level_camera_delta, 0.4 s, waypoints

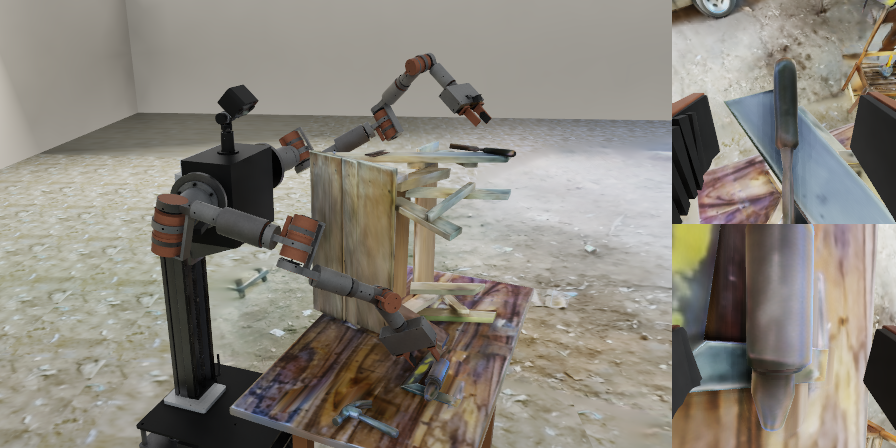R 267 988 1531, 55 82 15, 81 -47 -35, 71. L 483 348 1964, 57 62 -54, -69 0 -73, 58. Camera 1093, 0 34 94, 100 0 0

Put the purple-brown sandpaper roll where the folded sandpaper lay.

R541560509500499500501 L500503500500500500499
